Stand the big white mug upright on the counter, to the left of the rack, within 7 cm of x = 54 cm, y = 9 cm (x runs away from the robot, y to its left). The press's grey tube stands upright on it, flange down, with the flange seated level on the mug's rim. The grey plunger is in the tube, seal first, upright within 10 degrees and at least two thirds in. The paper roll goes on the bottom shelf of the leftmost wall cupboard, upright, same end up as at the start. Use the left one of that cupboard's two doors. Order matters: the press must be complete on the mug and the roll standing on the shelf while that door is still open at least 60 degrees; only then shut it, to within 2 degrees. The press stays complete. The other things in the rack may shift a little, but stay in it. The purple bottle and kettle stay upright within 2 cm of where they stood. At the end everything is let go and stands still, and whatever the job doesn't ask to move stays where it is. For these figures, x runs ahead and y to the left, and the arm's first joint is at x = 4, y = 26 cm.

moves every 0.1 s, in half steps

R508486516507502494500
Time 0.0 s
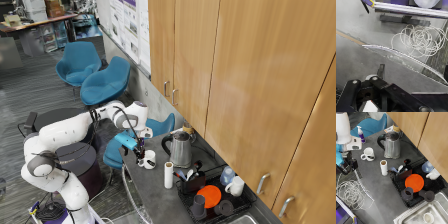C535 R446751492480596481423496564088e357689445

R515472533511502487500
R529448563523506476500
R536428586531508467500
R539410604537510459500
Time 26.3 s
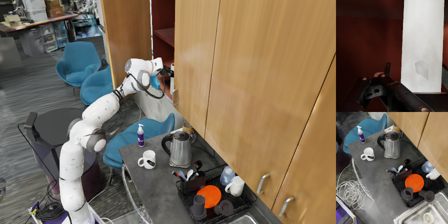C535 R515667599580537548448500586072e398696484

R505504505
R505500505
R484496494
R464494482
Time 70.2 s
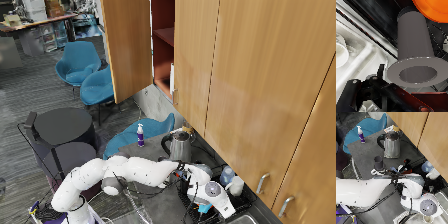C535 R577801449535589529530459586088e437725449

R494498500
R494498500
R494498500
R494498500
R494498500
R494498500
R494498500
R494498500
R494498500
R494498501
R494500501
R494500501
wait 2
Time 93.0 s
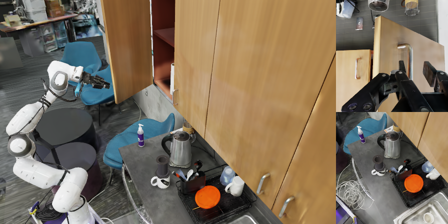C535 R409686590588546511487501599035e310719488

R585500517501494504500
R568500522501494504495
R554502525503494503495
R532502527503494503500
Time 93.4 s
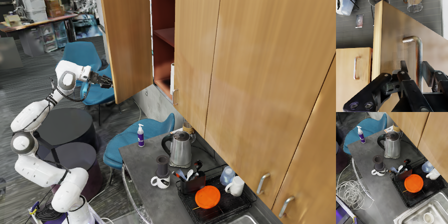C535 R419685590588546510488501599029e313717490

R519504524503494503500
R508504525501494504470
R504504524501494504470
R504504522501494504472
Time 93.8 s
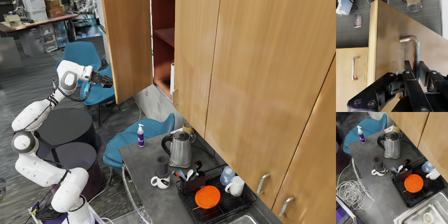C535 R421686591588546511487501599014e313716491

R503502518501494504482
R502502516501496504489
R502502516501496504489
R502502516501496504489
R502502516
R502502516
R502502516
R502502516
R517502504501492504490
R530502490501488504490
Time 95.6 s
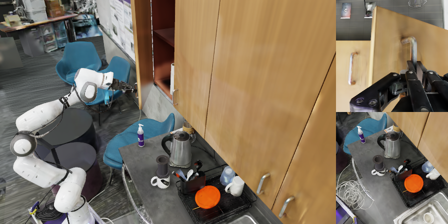C535 R451686575583547528467502594011e321704478

R639500487504470501490
R639500495504470501490
R631500505504472501490
R625500513505474503490
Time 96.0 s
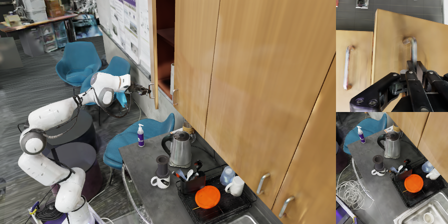C535 R474686572579546541453502588011e338694474

R610500517503478503490
R596500521503480503490
R577500519503484503490
R563500519503486503490
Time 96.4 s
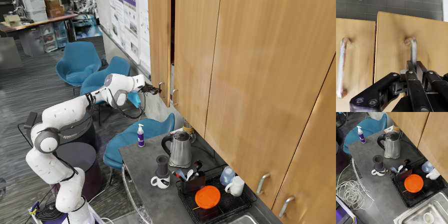C535 R488686575574547548445502583011e353689473

R548500517503488503490
R539500515502490501490
R528500511502494501490
R521500509
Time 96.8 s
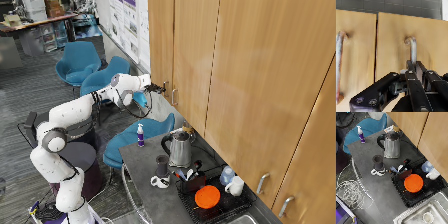C535 R494686576572547551441501581011e360688473

R512500507
R507500504
R503500503
R503500503
R503500503
R503500503
R503500503
R503500503
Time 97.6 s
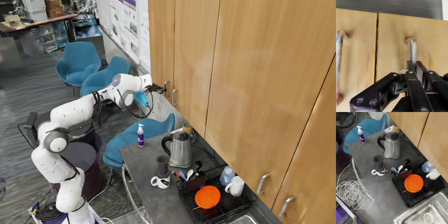C535 R495686577572547552441501581011e362688473

R503500503502498501529
R503500503502498501529
R503500503502498501528
R501498504502498501520
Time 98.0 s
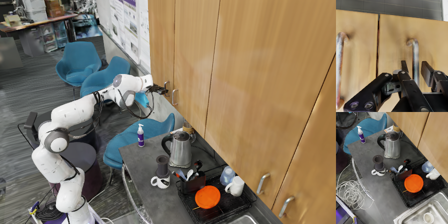C535 R496687576571547552441501581033e362688473

R497494505502498500511
R495494503
R494494501
R496498501
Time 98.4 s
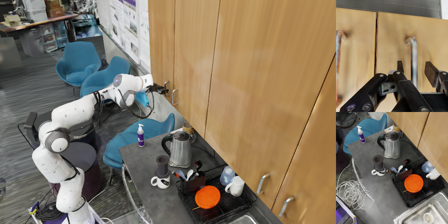C535 R496686577571547553440500580040e363688473

hold
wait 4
R479500483
R461502469
R428508444
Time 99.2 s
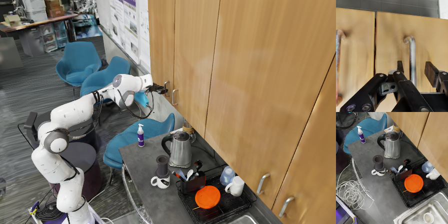C535 R494685576570546554439499579040e360688472

R402516424
R381526407
R370536397496504501500
R382542402496504501500
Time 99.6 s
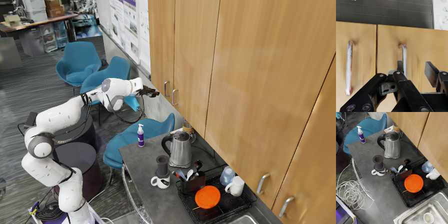C535 R480686567570545555439499579040e346690465

R397546413494504501500
R430540437495504503500
R457534460495504503500
R477526475495502503500
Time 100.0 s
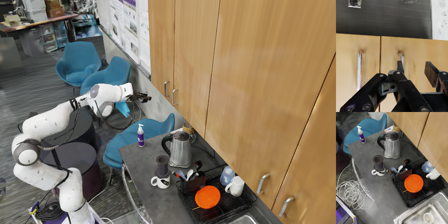C535 R470688559572544554440500580040e334694460

R488522486495502505500
R493518489495502505500
R492516492497500505500
R492512494
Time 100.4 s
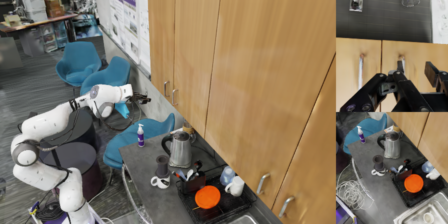C535 R470690558571546553440500580040e333695459

R494506493
R495504497
R496500499
hold
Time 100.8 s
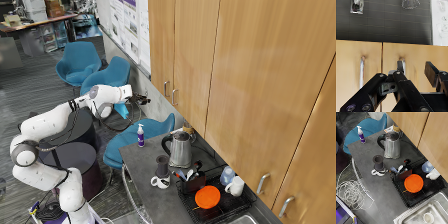C535 R469691557571547553440500580040e333695459

hold
hold
hold
hold
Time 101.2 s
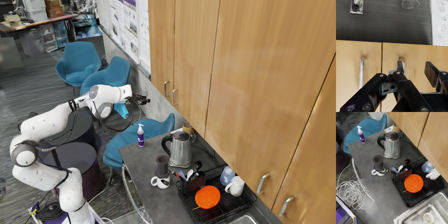C535 R469691557571547553440500580040e332695459

hold
hold
hold
hold
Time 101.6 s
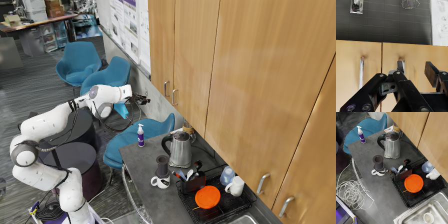C535 R469691557571547553440500580040e332695459

hold
hold
hold
hold
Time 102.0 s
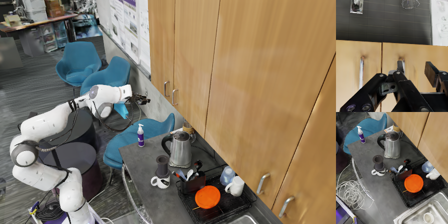C535 R469691557571547553440500580040e332695459

done
